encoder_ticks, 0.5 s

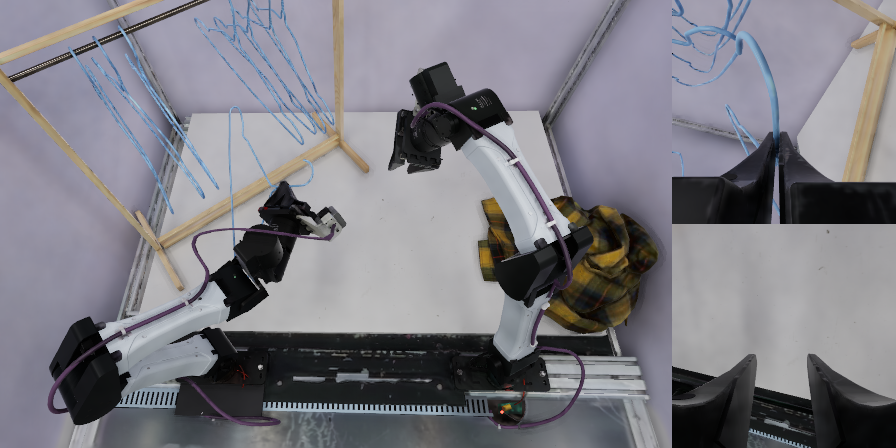R joints 28 108 126 -75 -3 31, 362 -83 286, 44 29 -85, 4 -95 -31, 40. L joints -48 56 31 26 -34 66, 303 152 284, 97 -25 1, -10 -41 -91, 4. Camera -160 16 962, 49 4 -87, 3 -100 -3
2362,3282,3481,1189,2017,2398,40,1500,2689,2399,2348,1663,2801,4

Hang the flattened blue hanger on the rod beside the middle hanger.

2335,3237,3411,1214,2001,2365,44,1631,2714,2528,2373,1771,2672,0
